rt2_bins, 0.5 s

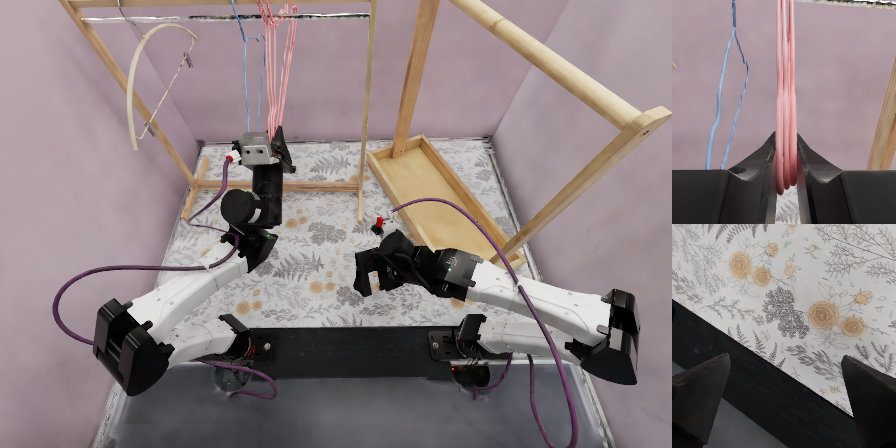R 139 -50 138, 41 51 -76, 41 -85 -34, 93. L 348 157 431, 89 -2 46, -7 -99 9, 11. Camera -131 25 852, 52 2 -86, 0 -100 -2

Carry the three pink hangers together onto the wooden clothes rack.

0 128 128 128 128 128 128 2 128 125 122 129 131 127 255
